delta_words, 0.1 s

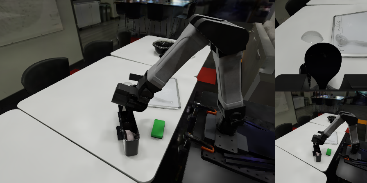R -26 455 522, -14 49 86, 97 24 2, 14. Camera 591, 0 58 81, 100 -1 0

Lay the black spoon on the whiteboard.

R right 2 up 12 near 1 tipaway 1 close 14
